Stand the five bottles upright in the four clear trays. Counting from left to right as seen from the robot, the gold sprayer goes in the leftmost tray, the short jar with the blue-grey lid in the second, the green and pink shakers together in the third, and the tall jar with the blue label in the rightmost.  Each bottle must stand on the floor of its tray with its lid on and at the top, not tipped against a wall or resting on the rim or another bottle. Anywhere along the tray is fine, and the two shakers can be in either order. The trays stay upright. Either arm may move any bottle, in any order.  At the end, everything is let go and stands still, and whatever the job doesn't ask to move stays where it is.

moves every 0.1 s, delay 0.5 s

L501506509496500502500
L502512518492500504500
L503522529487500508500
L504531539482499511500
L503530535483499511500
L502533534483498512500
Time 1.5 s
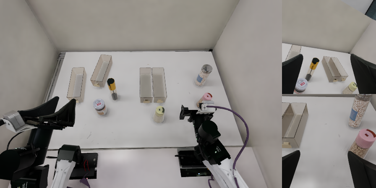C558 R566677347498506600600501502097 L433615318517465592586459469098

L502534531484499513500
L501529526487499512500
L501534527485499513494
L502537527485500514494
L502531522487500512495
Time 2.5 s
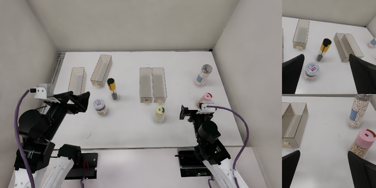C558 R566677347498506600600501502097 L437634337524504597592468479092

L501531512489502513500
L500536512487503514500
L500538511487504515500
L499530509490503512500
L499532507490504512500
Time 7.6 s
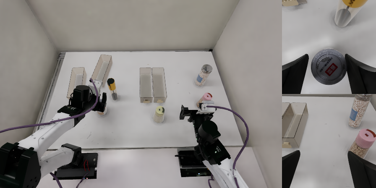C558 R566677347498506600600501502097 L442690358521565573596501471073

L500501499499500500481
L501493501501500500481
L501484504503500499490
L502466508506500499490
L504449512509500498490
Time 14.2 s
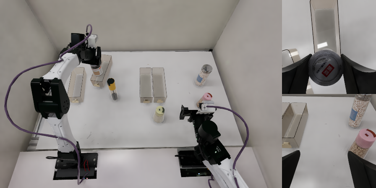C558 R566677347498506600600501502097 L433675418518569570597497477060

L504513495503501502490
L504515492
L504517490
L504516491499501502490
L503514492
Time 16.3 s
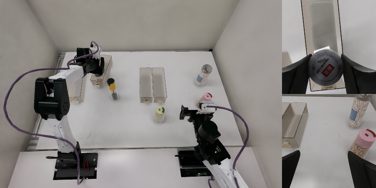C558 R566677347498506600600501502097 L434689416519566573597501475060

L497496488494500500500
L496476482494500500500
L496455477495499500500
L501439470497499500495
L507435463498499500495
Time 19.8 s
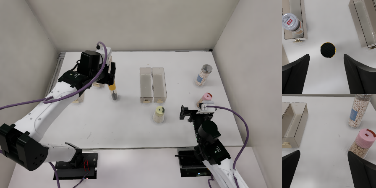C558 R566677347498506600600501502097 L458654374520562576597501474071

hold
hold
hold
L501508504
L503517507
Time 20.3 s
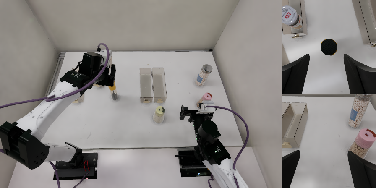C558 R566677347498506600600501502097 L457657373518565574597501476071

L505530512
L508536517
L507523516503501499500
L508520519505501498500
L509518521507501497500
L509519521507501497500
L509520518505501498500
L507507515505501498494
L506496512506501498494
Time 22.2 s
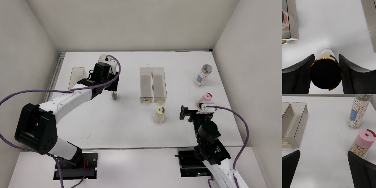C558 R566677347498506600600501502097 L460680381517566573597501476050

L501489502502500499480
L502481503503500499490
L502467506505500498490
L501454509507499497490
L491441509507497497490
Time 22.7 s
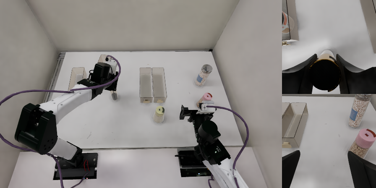C558 R566677347498506600600501502097 L460680381518566573597501475041

L480432510508496496490
L462431509507493497490
L447436507505492498490
L446448504503492499490
L451458501502494500490
L459465500502496500490
L461468500502497499490
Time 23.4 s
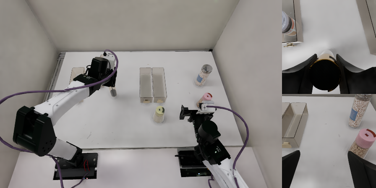C558 R566677347498506600600501502097 L458669383517564575597501477041

L459467502504496499490
L458466503505496499490
L457468503505496499490
L457470503505496499490
L459472504505497499490
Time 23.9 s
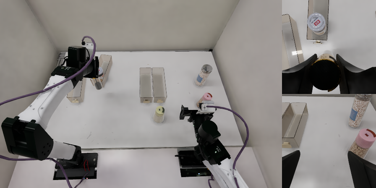C558 R566677347498506600600501502097 L438657385507563577599502490041

L462481503504498499490
L468489503502499499490
L474495503501500499490
L479498504500500499490
L485497504
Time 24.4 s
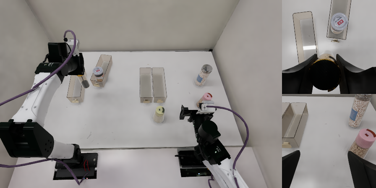C558 R566677347498506600600501502097 L420653385500564577600502499041

L488497505501501498490
L490496505
L491497505502501498490
L492498505
L492498505502500499490
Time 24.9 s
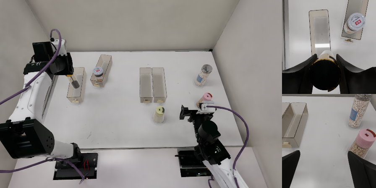C558 R566677347498506600600501502097 L407654384496565576600503503041

L492500505
L491502506
L493501506
L495499507
L497496507
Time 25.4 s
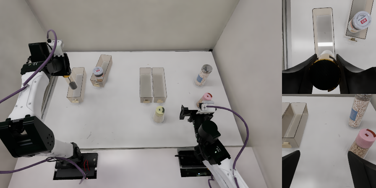C558 R566677347498506600600501502097 L403655384496566575600502504041

L498495507503501499490
L498495507503500499490
L498495507503500499490
L498495507503500499490
L499494506503500499490
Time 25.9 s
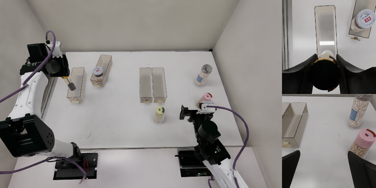C558 R566677347498506600600501502097 L402657384495567574600502505041

L499494504
L500494503
L500495502
L500496501
L500496501
L500496501
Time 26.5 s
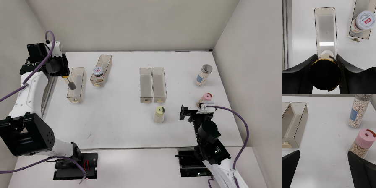C558 R566677347498506600600501502097 L401657385496566575600502504041

L500496501
L500497500
hold
hold
hold
L499504500498501501490
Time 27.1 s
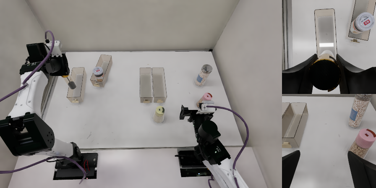C558 R566677347498506600600501502097 L401656386496565576600501504041

L499507501497502501490
L498515503495502501490
L498523503493502500490
L498531503491502500490
L498534503490502499490
L498533502495501500490
L498531500501501501490
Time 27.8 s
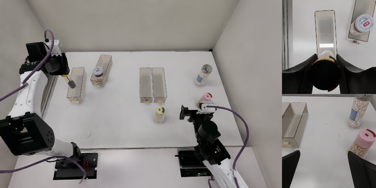C558 R566677347498506600600501502097 L401656386496565576600501504041

L499529497505501502490
L500527494505500502490
L500516494506500502490
L500504497507500502490
L500500497507500502490
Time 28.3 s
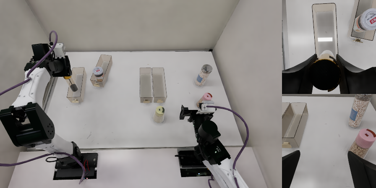C558 R566677347498506600600501502097 L400665389497571571600500504041

L500502495505500502490
L501507492504500501490
L501510491
L501511490
L501507492
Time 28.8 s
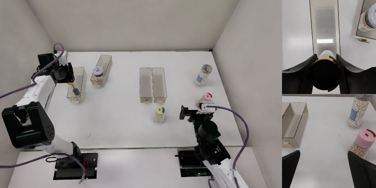C558 R566677347498506600600501502097 L400675388497569573600500504041

L501503493
L501500493
L502500493
L502501492
L502502492
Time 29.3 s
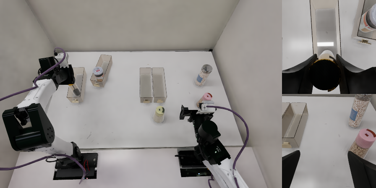C558 R566677347498506600600501502097 L400677387496566575600501504041

L501503493
L501502496
L500502499
hold
hold
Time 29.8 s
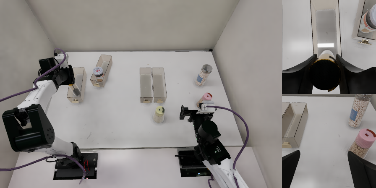C558 R566677347498506600600501502097 L400677387496565576600501504041

hold
R506497502494501496500 L500500500500500500524
R513495503489502492500 L500500500500500500524
R519492506483502489492 L500500500500500500522
R519487507481500489492 L500503497
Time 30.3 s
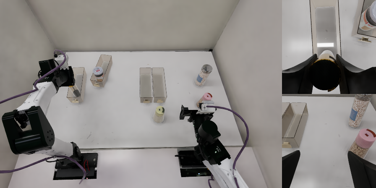C558 R566677347498506600600501502097 L400678385496565576600501504041

R516488510479496491487 L501496492496500499500
R515491511477494493492 L501485489496500499500
R514495512479493496491 L501471485496500499500
R512497512481493499500 L501457484
R510497511484492501500 L502452482498499500500
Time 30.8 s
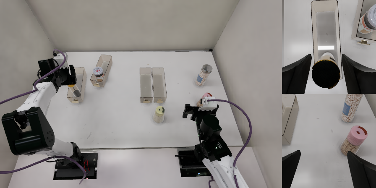C558 R571677348506519598600495495092 L400676387496562578600502504064

R503495508490492501500 L503470483496499499500
R509495510490493504500 L498481475494497499500
R517497513488495506500 L493487468492494498500
R519494514489495506500 L491489469492494498500
R517496513491496506500 L486490466494493499500
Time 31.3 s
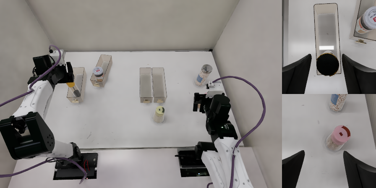C558 R582675353510545589599489494079 L400666385495561579600501505064

R508499507493494506500 L484496466495493499500
R505495505496494506500 L483505464494493499500
R506493507497495505500 L486511467494494498500
R504494506498495504500 L493517474493497498500
R498494503500495502500 L496519478492499498500
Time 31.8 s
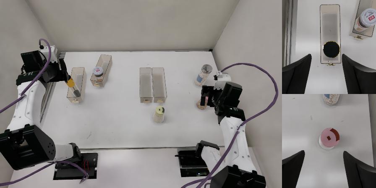C558 R591676358507561579600495495079 L398655377492561578600501509064

R496493502501495501500 L498519481492500498500
R496493501502496501500 L498518482493500498500
R496492501502496500500 L499516483493500498500
R497492501501497500500 L499515484494500498500
R497493501501497500500 L499515485494500498500
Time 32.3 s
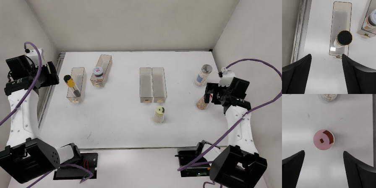C558 R594678360502567575600501496079 L390651368484559579598502519064

R497493502502497500500 L499516485493500497500
R498494502 L500516486493500497500
R499497501 L502515489493501497500
R500497500 L504515491494501498500
R501498500 L505515493494502498500
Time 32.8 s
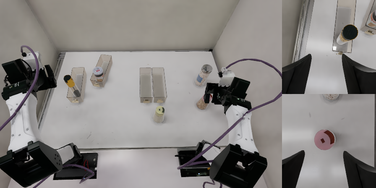C558 R594677360500567574600502498079 L388652364482560578598502521064

L505514493494501498500
L504513494494501498500
L504513494494501498500
L504512495495501498500
L503511496495501498500
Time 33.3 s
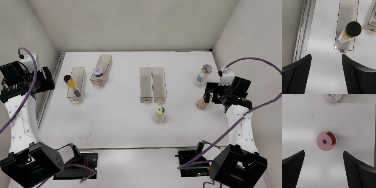C558 R593676360498566575600502501079 L387653361481561577598502522064

L502508498497501499500
L501504500
L500502501
L500501502
hold
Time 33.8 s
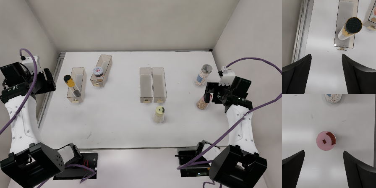C558 R593676360498565576600502501079 L388655360482563576598501521064

hold
hold
hold
hold
hold
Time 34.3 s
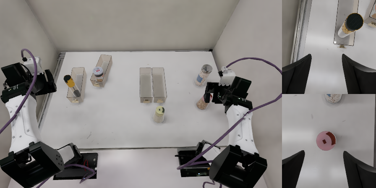C558 R593676360498565576600502501079 L388656359483565574598501521064

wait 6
R500507504
R500513508
R501523514
R502535517
R501543518497501501500
R500541519
R501531518
R501524516
R501516511502502499494
R500511506501502500494
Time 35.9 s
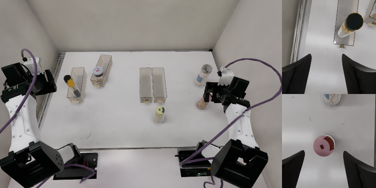C558 R594680363498565576600502501079 L388656359483565574598501521064

R499510502500501500488
R498510500499501501492
R497511499498501501487
R497512498497501501492
R497512497497501501489
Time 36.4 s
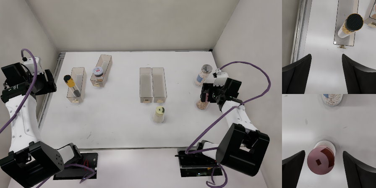C558 R595689369498565576600502501076 L388656360483565574598501521064

R498508498498501501494
R499503499499501500471
R500500500500500500475
R501499501500500500482
R501499500500500500482
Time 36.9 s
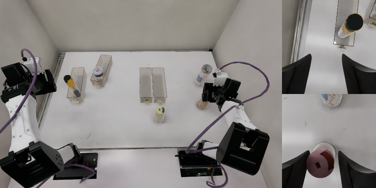C558 R595690369498565576600502501058 L388656360483565574598501521064

R501491502502500499482
R502483504503500499490
R501467508505500498490
R501452513508499497490
R488438519508499497490
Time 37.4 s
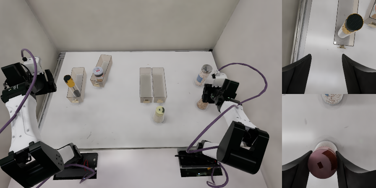C558 R594692369499566575600502500048 L388656360483565574598501521064

R475429525509498498490
R465436525508498499490
R463448522506499500490
R467460517503501501490
R468466518502502501490
R468468522503502501490
R467469524503502501490
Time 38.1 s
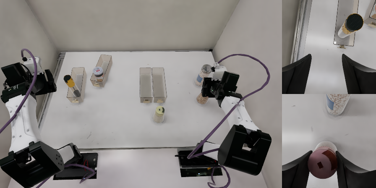C558 R589680374497564577600500503048 L388656360483565574598501521064

R466470524503502501490
R466469525504502501490
R466469525505502502490
R466471525505502502490
R465472525504502502490
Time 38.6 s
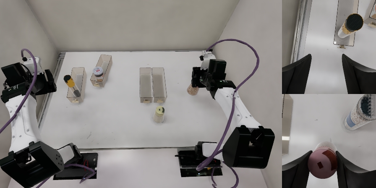C558 R573670381493563577600501508048 L388656360483565574598501521064

R464471526504502501490
R463472526505502501490
R463473526505501501490
R464474525505501501490
R465475526504502501490
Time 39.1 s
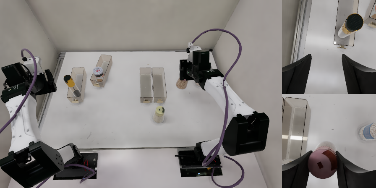C558 R558666389490564576599502511048 L388656360483565574598501521064

R464475526505502502490
R464476525505502502490
R463478524504501502490
R463479525504501501490
R463479525504501501490
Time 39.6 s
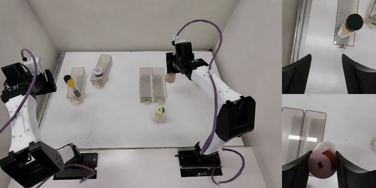C558 R541664398488564576599502514048 L388656360483565574598501521064

R465485522503501500490
R470489518501502500490
R476492514500502499490
R483492511
R490490508501502499490
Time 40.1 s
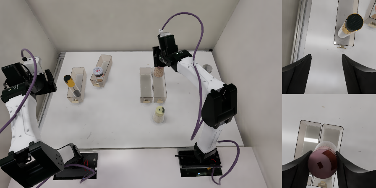C558 R525662407485564576599503517048 L388656360483565574598501521064

R494489506
R495487506502502500490
R496487506503502500490
R495487506503502500490
R496488505504502500490
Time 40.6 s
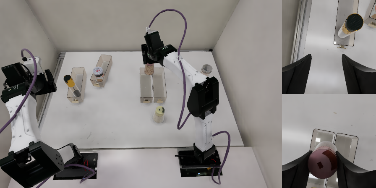C558 R512666413485566573598502518048 L388656360483565574598501521064

R496488506504502500490
R496488506504502501490
R498485507504502501490
R498482506505502501490
R499479506505502501490
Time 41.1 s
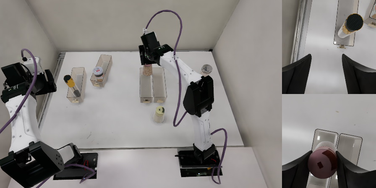C558 R509669414486569571598501518048 L388656360483565574598501521064

R500478505506502501490
R500478505505501502490
R501479505505501501490
R500479505505501502490
R501483504504501501490
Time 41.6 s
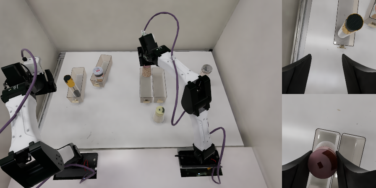C558 R508672414487570570598500518048 L388656360483565574598501521064

R501491501
R502495499
R501497499
R501497499
R501497499
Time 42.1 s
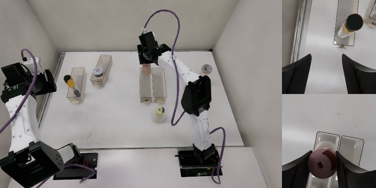C558 R508668416487567573598501518048 L388656360483565574598501521064

R501497499
R501497499
R500497499
R501497499
R500497499
R500497499
R500497499
R500497499
R500497499
R500497499
R500497499
R500497499
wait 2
R500502500
R500503500
R500503500
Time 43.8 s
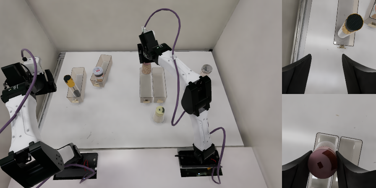C558 R508667416487566574599500517048 L388656360483565574598501521064

R499507500499501500490
R498512501498502501490
R498523502496502500490
R498534503494502498490
R497547504492501496490
R497557504490501495490
R497559504490501495490
R497557505493501497490
R497551505498500499490
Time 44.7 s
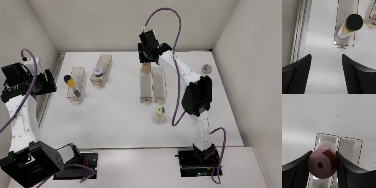C558 R508666416487566574599501516048 L388656360483565574598501521064

R497546504501500501490
R497538504504500502490
R496522506506500503490
R495506508507500504490
R496496508508499504490
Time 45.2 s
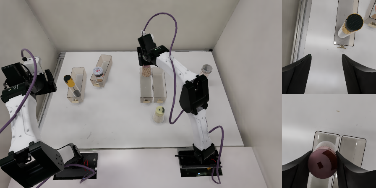C558 R508675416489570570599499516048 L388656360483565574598501521064

R497494506508499504490
R498498503506499503490
R499503502505499502490
R499505502504499501490
R499504502503499501490
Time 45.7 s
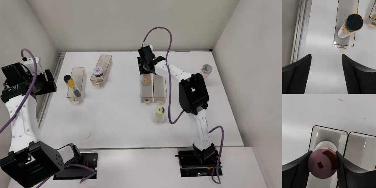C558 R509690415490571569599499516048 L388656360483565574598501521064

R499500503
R498499503
R499499502
R499499502
R499499502
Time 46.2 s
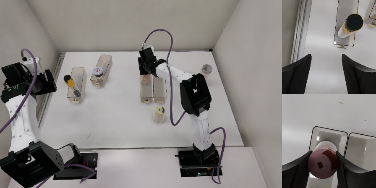C558 R509691415488568572599501516048 L388656360483565574598501521064

R499499502
hold
hold
hold
hold
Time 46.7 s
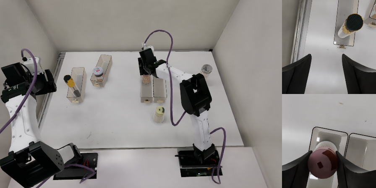C558 R508691415487567573599501516048 L388656360483565574598501521064

hold
R500500500500500500526
R500499500500500500526
R500499500500500500523
R501504498
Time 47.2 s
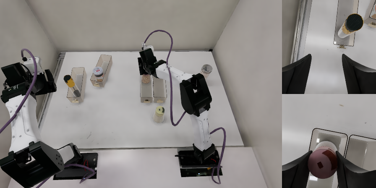C558 R508691415487566574599501517048 L388656360483565574598501521064

R502499494497500498500
R503491490496500498500
R504474484496500498500
R504457480497499498500
R505454472499497499500
